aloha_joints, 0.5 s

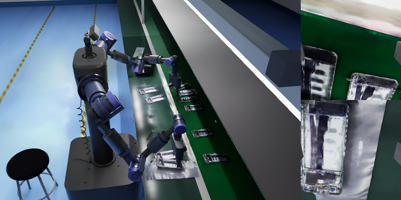R joints 119 -68 -67 -106 13 139 -5, 418 -480 102, 3 -1 -100, 0 -100 1, 90. L joints 38 65 -48 -75 -51 99 120, 586 328 49, 3 -8 -100, -24 97 -8, 90. Camera 110 -1553 1289, 12 82 -56, 99 -14 0
[0.660, 1.139, -0.844, -1.316, -0.897, 1.736, 2.092, 1.00, 2.071, -1.190, -1.171, -1.855, 0.224, 2.433, -0.087, 1.00]

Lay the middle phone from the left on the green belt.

[0.791, 1.042, -0.780, -1.688, -1.100, 1.877, 1.732, 1.00, 2.071, -1.190, -1.171, -1.855, 0.224, 2.433, -0.087, 1.00]
